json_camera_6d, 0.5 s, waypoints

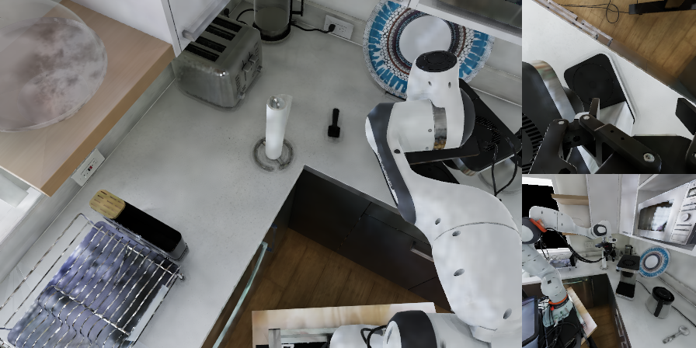R 406 -37 942, 27 49 83, -96 15 23, 87. Camera 1143, 0 -45 -89
{"arm": {"position": [0.406, -0.037, 0.942], "rotation": [0.008, 0.860, -0.510, -0.962, 0.145, 0.229], "gripper": 0.087}}

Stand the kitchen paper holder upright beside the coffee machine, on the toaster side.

{"arm": {"position": [0.200, -0.174, 0.985], "rotation": [0.360, 0.875, -0.325, -0.930, 0.365, -0.048], "gripper": 0.087}}
